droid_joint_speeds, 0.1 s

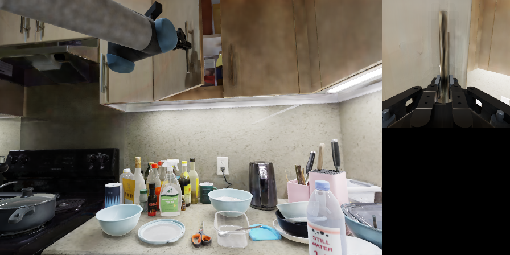R joints -177 -98 87 -168 -110 0, 552 75 738, 95 -30 -1, -30 -95 0, 12. Camera -27 -308 371, 84 53 7, 54 -84 -3

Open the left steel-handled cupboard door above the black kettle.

[0.23, 0.02, -0.02, -0.01, -0.41, -0.02, 1.00]
